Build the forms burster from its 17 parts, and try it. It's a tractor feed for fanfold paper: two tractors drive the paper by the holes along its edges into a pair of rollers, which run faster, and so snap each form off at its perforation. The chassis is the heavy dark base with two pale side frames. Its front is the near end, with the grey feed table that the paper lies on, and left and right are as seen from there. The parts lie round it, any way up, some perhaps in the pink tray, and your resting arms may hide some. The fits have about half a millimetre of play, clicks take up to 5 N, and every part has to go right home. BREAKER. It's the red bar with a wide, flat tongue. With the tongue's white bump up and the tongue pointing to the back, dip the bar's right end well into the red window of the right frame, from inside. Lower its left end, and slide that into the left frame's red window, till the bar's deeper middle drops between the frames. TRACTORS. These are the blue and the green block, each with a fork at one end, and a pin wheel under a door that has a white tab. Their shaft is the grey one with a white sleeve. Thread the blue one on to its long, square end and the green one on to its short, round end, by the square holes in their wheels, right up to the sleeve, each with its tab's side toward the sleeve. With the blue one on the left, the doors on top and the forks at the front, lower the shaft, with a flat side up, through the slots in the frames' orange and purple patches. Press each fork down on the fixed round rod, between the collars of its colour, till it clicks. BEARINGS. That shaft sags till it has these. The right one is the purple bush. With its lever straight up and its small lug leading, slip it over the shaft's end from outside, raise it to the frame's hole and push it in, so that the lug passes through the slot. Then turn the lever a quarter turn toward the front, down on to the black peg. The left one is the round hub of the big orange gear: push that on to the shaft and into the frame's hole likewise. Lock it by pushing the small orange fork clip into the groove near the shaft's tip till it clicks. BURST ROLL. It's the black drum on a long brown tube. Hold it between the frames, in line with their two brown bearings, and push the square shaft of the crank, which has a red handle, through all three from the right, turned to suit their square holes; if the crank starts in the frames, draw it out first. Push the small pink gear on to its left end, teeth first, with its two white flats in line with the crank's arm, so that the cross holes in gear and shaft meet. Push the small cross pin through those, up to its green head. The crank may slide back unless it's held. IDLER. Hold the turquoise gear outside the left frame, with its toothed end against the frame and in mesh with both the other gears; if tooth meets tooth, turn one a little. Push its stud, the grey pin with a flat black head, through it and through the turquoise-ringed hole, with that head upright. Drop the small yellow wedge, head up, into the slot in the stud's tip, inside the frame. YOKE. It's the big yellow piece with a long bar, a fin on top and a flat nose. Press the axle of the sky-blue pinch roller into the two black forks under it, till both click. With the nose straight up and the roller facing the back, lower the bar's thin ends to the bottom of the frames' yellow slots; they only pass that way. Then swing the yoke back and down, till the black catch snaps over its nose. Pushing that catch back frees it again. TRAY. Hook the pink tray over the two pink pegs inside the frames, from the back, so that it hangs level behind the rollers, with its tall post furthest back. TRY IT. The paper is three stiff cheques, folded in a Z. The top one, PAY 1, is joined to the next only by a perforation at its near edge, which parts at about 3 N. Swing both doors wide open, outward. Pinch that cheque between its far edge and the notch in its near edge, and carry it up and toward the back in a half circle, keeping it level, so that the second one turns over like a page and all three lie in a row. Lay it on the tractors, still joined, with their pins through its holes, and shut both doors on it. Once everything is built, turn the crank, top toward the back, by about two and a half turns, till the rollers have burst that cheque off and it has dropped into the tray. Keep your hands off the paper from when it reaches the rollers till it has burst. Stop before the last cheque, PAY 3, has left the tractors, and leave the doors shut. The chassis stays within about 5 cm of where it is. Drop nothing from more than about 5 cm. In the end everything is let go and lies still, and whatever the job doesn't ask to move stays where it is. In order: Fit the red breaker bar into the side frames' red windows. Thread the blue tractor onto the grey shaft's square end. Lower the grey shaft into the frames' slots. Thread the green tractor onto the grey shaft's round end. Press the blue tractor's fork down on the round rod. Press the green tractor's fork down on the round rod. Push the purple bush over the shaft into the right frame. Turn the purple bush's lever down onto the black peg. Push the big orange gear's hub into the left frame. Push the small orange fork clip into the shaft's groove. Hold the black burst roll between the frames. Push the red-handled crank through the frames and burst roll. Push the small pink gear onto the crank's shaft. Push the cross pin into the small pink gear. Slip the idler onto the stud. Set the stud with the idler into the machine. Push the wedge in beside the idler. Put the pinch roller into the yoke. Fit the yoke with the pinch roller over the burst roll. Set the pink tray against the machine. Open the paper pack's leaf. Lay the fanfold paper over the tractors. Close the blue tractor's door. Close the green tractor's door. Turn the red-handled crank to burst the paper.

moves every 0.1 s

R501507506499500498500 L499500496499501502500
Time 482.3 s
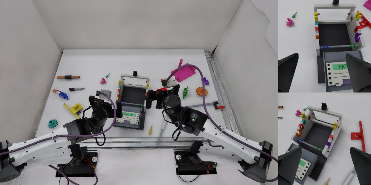C558 R519672357468528590595513530093 L467685356523535591597501476094

R502515512498501496500 L499500492497503505500
R504526521496501493460 L499505498494506510500
R507532528495501492460 L501506506492509513500
R505523524497500494460 L503501510493509510500
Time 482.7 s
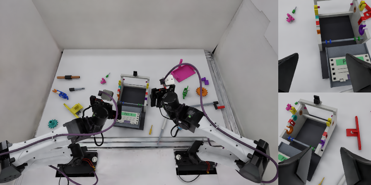C558 R522681363473537589596507526053 L466689356522542588596508472094

R505522523497498495479 L503500513493510510500
R506519522498498497483 L505502511493513509500
R510522528497499497493 L505500513493514509500
R507518522498499497500 L506497511495512506500
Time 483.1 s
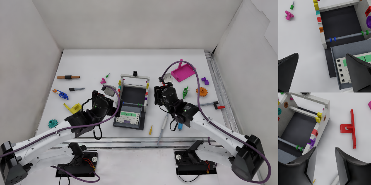C558 R526690369477545586597502524035 L465693360524553582592514464094

R507519520498498497500 L507497511495513506500
R509519520498497498500 L506497512495514505500
R515524525497498498500 L504498517494515506500
R512520521 L503496514496513504500
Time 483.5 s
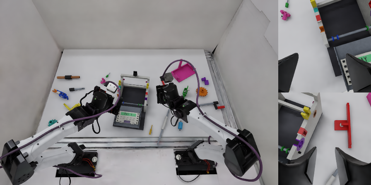C558 R531700374480553583597500524035 L464697364527561575588517455094

R512520518498498499500 L504497514496515503500
R513519518499497500500 L504496515496517502500
R519523522498498499500 L502496520495518502500
R515519518498499499500 L503494517497515501500
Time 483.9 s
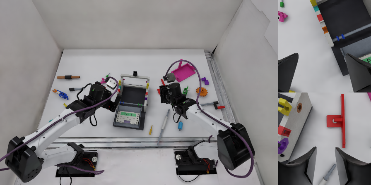C558 R537709378483559579597499523035 L461700368531568567582516445094

R514519516498498500500 L502494516497517499500
R515518516499497501500 L500493517497519497500
R522525518498498501500 L497493523497520496500
R517519514 L498492519499517496500
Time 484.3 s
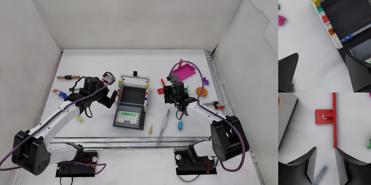C558 R544718381484565575598499521035 L458702374538572558576512436094

R511519517500497501500 L496491519501520493500
R507519522501497502500 L491489522502523490500
R507517523502498502500 L491486523503521490500
R505508518503499502500 L485484525505521488500
